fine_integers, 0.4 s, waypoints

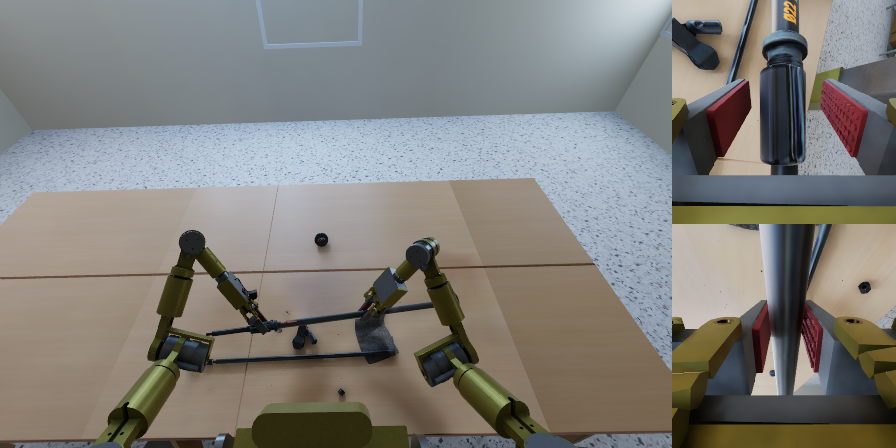R 502 -111 193, -13 52 -84, -98 -20 2, 22. L 440 215 245, -40 -53 -75, -78 -24 58, 52. Camera -71 -44 1213, 70 2 -71, -1 -100 -3
50164,-11120,19347,-21052,17360,6376,2154,43979,21526,24542,20369,-13074,-659,5228

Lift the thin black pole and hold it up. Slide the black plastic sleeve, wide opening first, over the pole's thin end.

50129,-11075,19335,-21049,17407,6366,0,43941,22065,24335,18672,-7914,1020,5257
